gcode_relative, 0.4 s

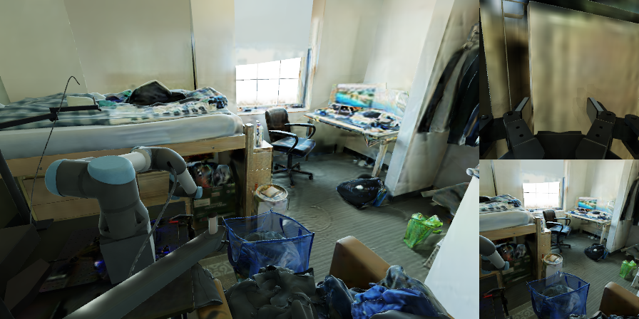R 881 -239 676, 92 -4 -39, -39 1 -92, 68. Camera -711 -129 1434, 85 -35 -39, -38 -93 0

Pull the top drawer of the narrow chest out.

G91 G1 X-20.1 Y1.0 Z1.8 A0.2 B3.7 C0.0 S68.0
